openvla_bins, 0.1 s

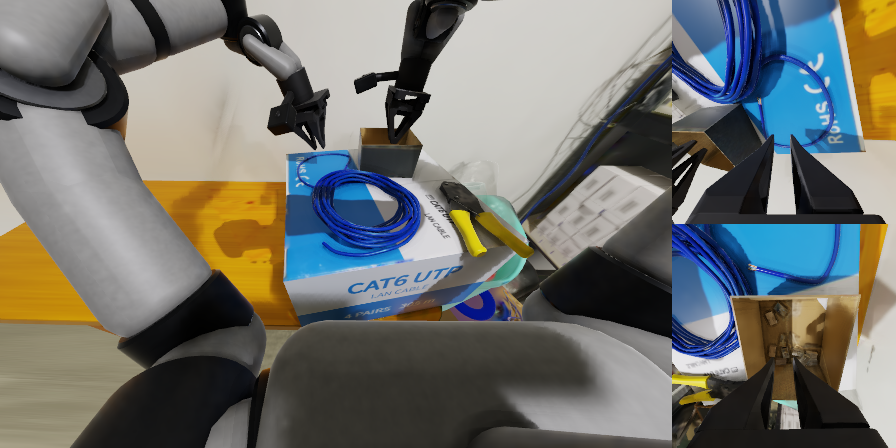R 134 -201 434, -12 75 65, 7 -65 76, 23. L -41 -185 434, 31 65 70, -92 0 40, 19. Base. Camera 486, 0 -71 -71

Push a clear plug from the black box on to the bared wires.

128 130 130 127 128 128 67 128 128 128 128 128 128 55 128 128 128
